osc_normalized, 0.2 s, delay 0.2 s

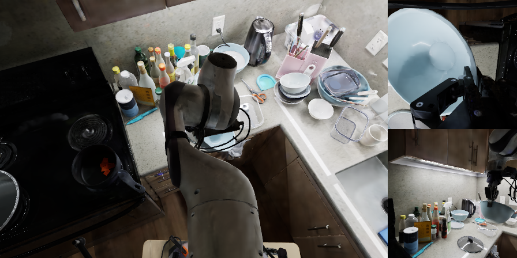R 482 93 492, -8 16 -98, -31 93 18, 6. Camera 127 100 1211, 46 0 -89, 0 -100 0

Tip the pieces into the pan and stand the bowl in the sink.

[-0.035, -0.374, -0.037, -0.131, -0.051, -0.014, 1.00]
